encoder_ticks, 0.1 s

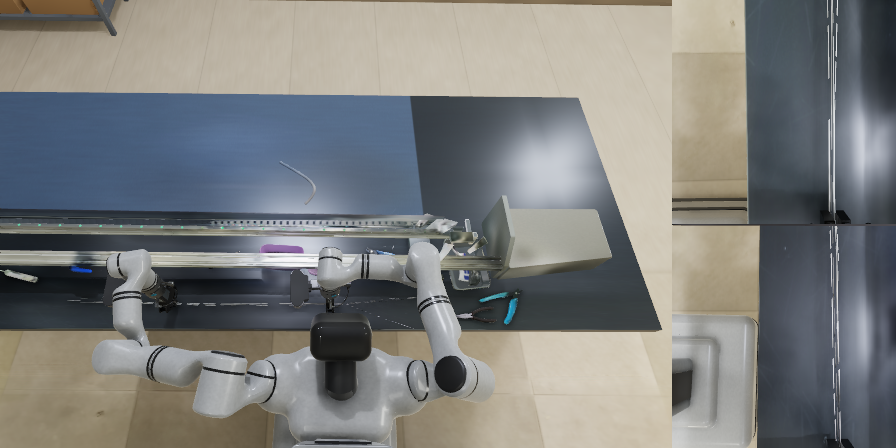R joints 87 107 -135 -77 -105 -89 174, 257 24 28, 0 0 -100, 100 1 0, 4. L joints -13 -68 84 70 116 95 -262, 259 502 25, 0 0 -100, 100 -3 0, 5. Camera -95 26 1254, 45 -2 -89, 0 -100 2
3037,3261,514,1174,859,1041,4029,4,1902,1274,3009,2841,3369,3132,-928,5

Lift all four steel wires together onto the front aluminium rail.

3073,3223,556,1189,900,1001,4003,3,1863,1316,2991,2833,3343,3183,-938,2
